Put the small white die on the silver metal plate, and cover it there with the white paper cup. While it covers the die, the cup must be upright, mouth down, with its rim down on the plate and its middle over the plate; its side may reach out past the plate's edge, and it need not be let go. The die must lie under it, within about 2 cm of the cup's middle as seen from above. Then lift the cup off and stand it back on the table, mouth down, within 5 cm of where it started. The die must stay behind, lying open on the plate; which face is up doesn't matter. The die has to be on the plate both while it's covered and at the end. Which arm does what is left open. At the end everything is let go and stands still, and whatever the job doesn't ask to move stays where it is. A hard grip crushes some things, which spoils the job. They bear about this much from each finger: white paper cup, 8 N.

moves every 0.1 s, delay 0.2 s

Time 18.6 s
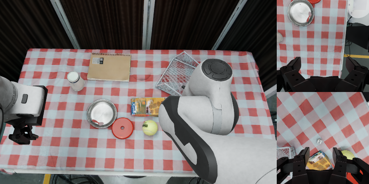C566 R545689310499600500438499422045e551559213 L427650290500600501501501400085e430567171

R496531508500511499500
R498529507500509500500
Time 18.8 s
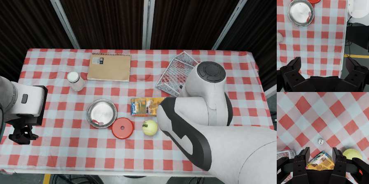C566 R544695312500600500430499428040e551560221 L427650290500600501501501400085e430567171

R499523505500508500500
R499520504500507500500
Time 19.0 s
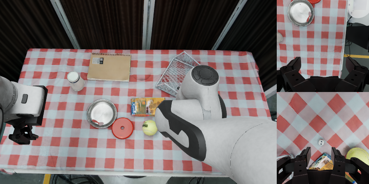C566 R543701313500600499425499434040e552561227 L427650290500600501501501400085e430567171

R499517503501505499500
R500510502500503499500
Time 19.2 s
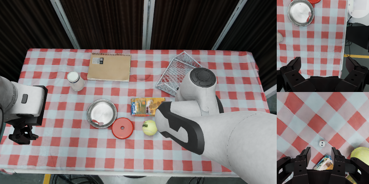C566 R543706314499600500421499438040e553562232 L427650290500600501501501400085e430567171

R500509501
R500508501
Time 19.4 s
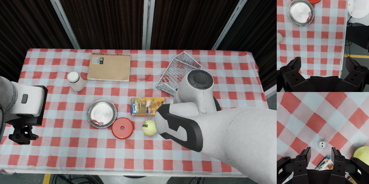C566 R543708314500600500420500440040e553563234 L427650290500600501501501400085e430567171

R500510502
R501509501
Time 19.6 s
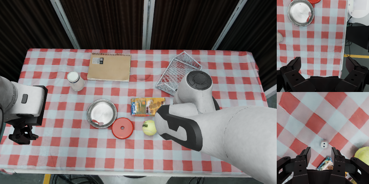C566 R543709314500600499420500440040e553563236 L427650290500600501501501400085e430567171

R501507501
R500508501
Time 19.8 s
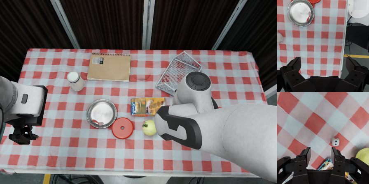C566 R543711314500600499420500440040e553564237 L427650290500600501501501400085e430567171

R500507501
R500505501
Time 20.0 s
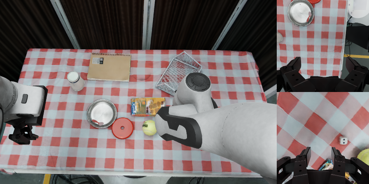C566 R543713314500600499420500440040e554564239 L427650290500600501501501400085e430567171

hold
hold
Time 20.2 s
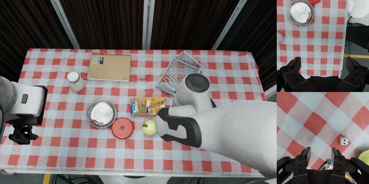C566 R543713314500600499420500440040e554565240 L427650290500600501501501400085e430567171

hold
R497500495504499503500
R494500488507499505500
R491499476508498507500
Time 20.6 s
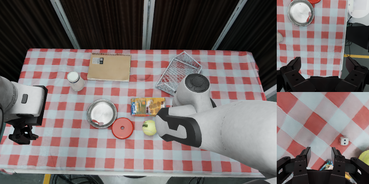C566 R542714313498600503421500439040e553564239 L427650290500600501501501400085e430567171

R489498472507498506500
R487501477507498506500
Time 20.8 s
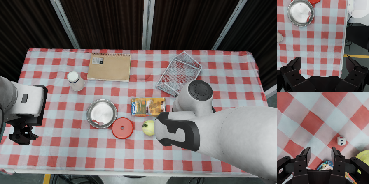C566 R540714308493599508422500438040e552563235 L427650290500600501501501400085e430567171

R487505480508498506500
R491512490508498507500
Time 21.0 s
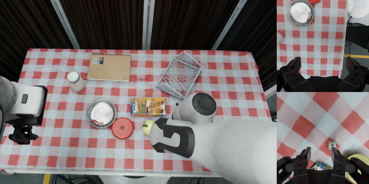C566 R538713304490599512422500437040e551562233 L427650290500600501501501400085e430567171

R493517497509498507500
R494519500508498507500e512516542
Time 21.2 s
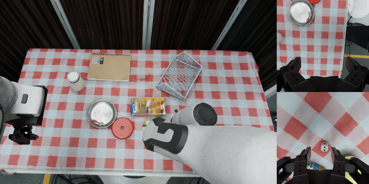C566 R536715303486598517423500436040e549563235 L427650290500600501501501400085e430567171

R493520498507498506500e512516541
R491517496505499505500e509514532
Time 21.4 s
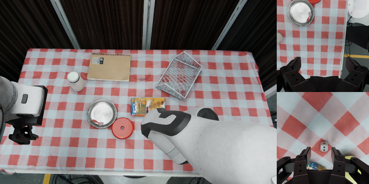C566 R537717304483597520424500435040e550565239 L427650290500600501501501400085e430567171

R491513495503499503500e506511525
R492509496502500502460e504508517
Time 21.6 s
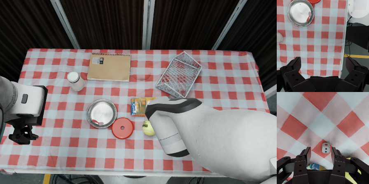C566 R536719303481596522424500435040e552566244 L427650290500600501501501400085e430567171

R496504499501500500460
R500499501501500499463
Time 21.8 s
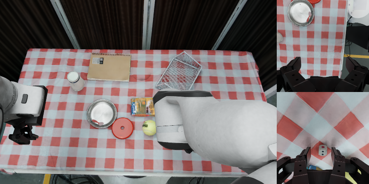C566 R534721303479595523424499435037e552567246 L427650290500600501501501400085e430567171

R499499500500500500472
R499499500500500500481
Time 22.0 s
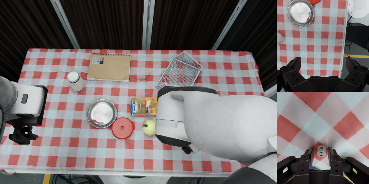C566 R534721303480595523424500435017e552568247 L427650290500600501501501400085e430567171

R501500500500500500484
R500500499500500500484
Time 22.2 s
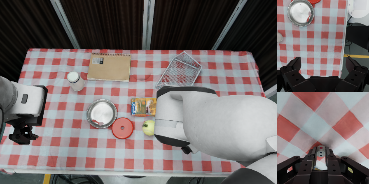C566 R534721303480595523424500435016e552568247 L427650290500600501501501400085e430567171

R500500499500500500484
hold
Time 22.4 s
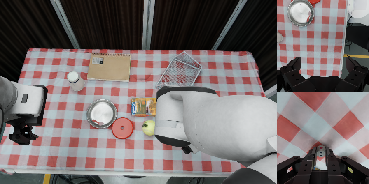C566 R535721303480595523424500435016e552568247 L427650290500600501501501400085e430567171

hold
hold
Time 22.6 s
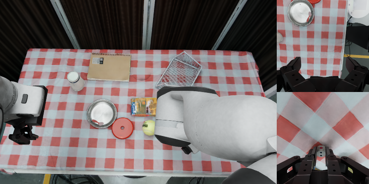C566 R535721303480595523424500435016e552568247 L427650290500600501501501400085e430567171

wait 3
R500497499
R501495499
R503488497
R504483496
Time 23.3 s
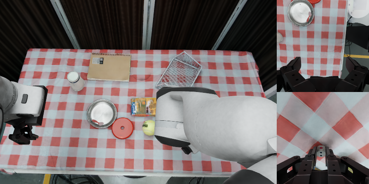C566 R535719303480595524424500435016e552567244 L427650290500600501501501400085e430567171

R505476493
R505474491
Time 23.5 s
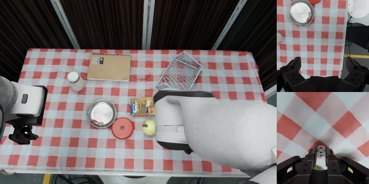C566 R535717302480595524424500435016e551565239 L427650290500600501501501400085e430567171

R505478493
R504484496
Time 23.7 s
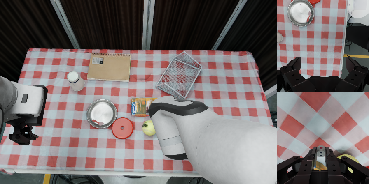C566 R536711301480595524424501435016e547562229 L427650290500600501501501400085e430567171

R502494499
R502499500
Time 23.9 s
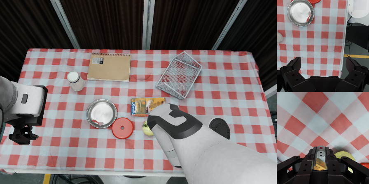C566 R537707300480595524424501435016e544560221 L427650290500600501501501400085e430567171

hold
hold
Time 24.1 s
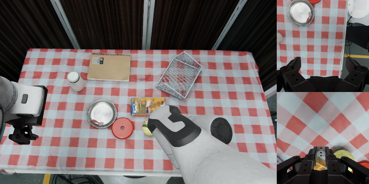C566 R537707299480595523424500435016e543560219 L427650290500600501501501400085e430567171

hold
R497490502
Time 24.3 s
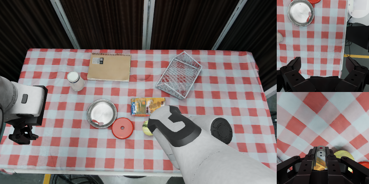C566 R537707300480595523424500435016e543560219 L427650290500600501501501400085e430567171

R495480502
R482477503 L500504508
R472483503 L500508515
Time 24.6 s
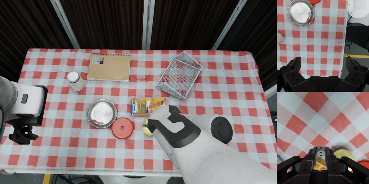C566 R535702301480595524424500435016e540560212 L427650291500600501501501400085e430567172

R474492505 L500509516
R476496507 L500510518
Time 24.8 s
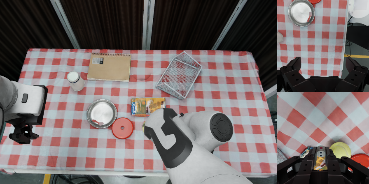C566 R530699301480595523425500434016e538560209 L427652293500600501501501400085e430566174

R473500507 L501509521
R463501508 L501513525
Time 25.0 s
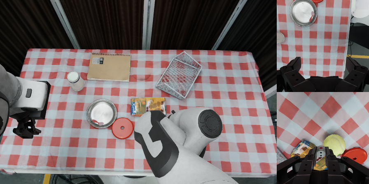C566 R526698302480595523424500435016e537561209 L427653296500600501501501400085e430564179

R477500506 L501510518
R480500506 L501509519
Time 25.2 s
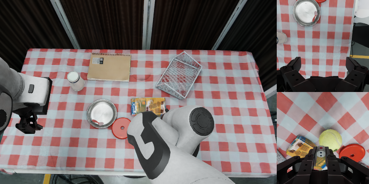C566 R517698304480595523425500434016e538561211 L427657302500600501501501400085e430562186

R474501507 L501510524
R461500509 L501517532
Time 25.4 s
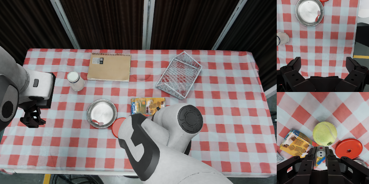C566 R515698305480595523424500435016e538561213 L427657304500600501501501400085e430561189

R477501506 L502514523
R481501506 L502510521500500500493
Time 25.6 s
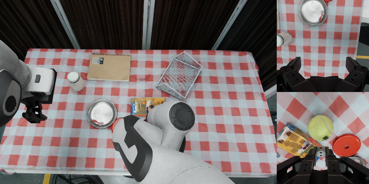C566 R505698307480595523425500434016e538561217 L427662312500600500501501400085e430559198

R474501508 L501509523500500500493
R461500509 L501516532499500500495
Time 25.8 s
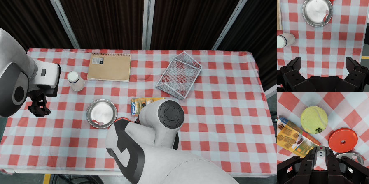C566 R504698308480595523424500435016e539561219 L427663314500600501501501400082e430559202

R478500506 L501514523
R480501506 L501510521
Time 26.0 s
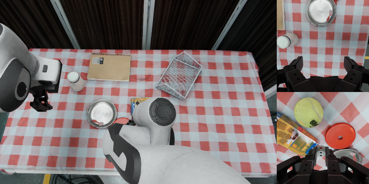C566 R494698310480595523424500434016e542561225 L427667322500600500501500400078e430559211

R471500507 L501509522
R458501508e515508536 L501517532
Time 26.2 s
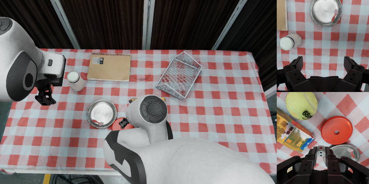C566 R493698311480595523424500435016e544562227 L428668324500600500501500400078e429559214

R469503507e508508529 L501515523
R470504508e499509526 L501511521500500500493
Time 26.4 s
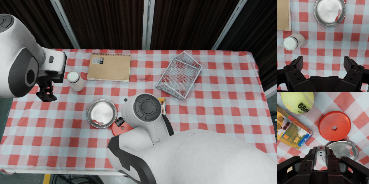C566 R485698312479595523425500434016e547563234 L428672331500600500501500400078e429560222

R469503509 L500509523501500500493
R464503509 L500516532
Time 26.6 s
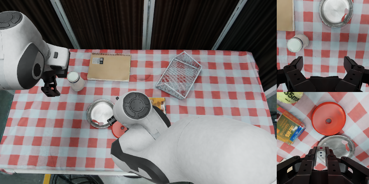C566 R481699313480595523424500435016e547564238 L428673334500600500501500400075e429561226

R478503506 L501515523
R482511506 L501513520
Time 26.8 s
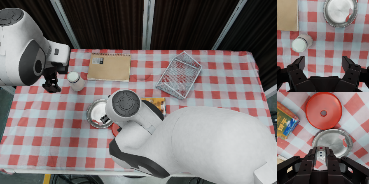C566 R473699315480595523424500434016e545566242 L428677340500600501501501400071e429562231

R479518506 L501514521
R469525506e470518522 L501523529
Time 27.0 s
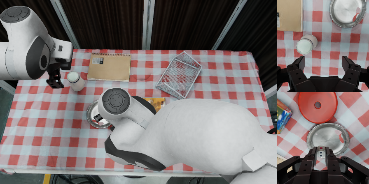C566 R470700316480595523424500435016e543568246 L428679343500600501501501400071e429564237

R481514506e475510508 L501518520
R492512504 L501515513
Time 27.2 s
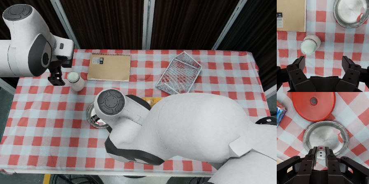C566 R463707317480595523424500435016e538572250 L428685350500600500501500400071e429567244

R497516501 L500513508
R496523502 L500520511
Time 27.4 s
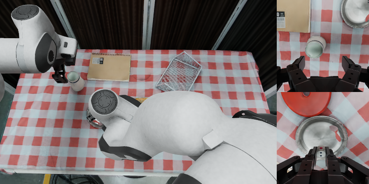C566 R462709318480595523424500435016e535573252 L428686352500600501501501400071e429569246

R493518502e479510504 L500520511
R495507502e483504496 L500510507
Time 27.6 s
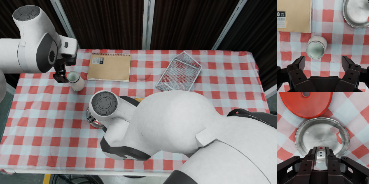C566 R462713318480595523424500435016e533575253 L428690354500600500501500400071e429570249

R497504500 L500507503
R499506499 L500508502
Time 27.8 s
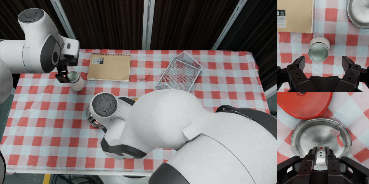C566 R461715318480595523424500435016e530577254 L428693355500600501501501400071e429571251

R502508502 L500511502
R498507500e488504497 L500510502
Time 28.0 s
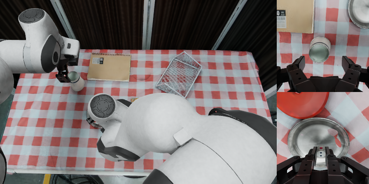C566 R461717318480595523424500435016e528577254 L428694355500600500501500400071e429572252

R497506499e486503495 L500507502
R497505499 L500507502
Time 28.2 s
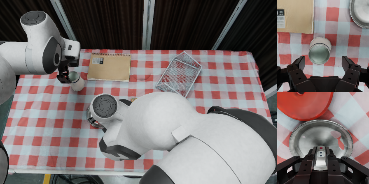C566 R461718318480595523424500435016e526578254 L428696356500600501501501400071e429573253

R499506499 L500508502
R501503502 L500506502
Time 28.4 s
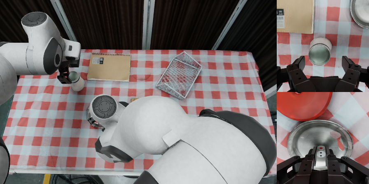C566 R460719318480595523424500434016e524578253 L428697356500600501501501400071e429573254

L500503502
R498499500
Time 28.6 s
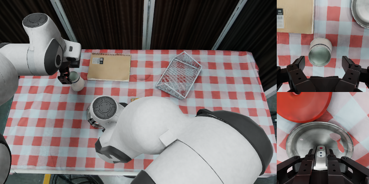C566 R461720318480595523424500435016e524579253 L428698356500600501501501400071e429574254

hold
hold
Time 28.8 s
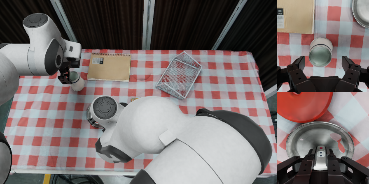C566 R461720318480595523424500435016e524579253 L428698356500600501501501400071e429574255

R499500500500500500524
R499500500500500500524
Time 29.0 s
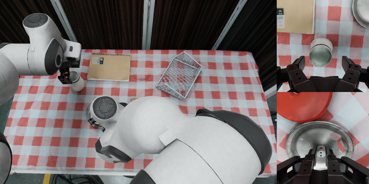C566 R461720318480595523424500435016e524579253 L428698356500600501501501400071e429574255

R500500500500500500524
R500500500500500500516
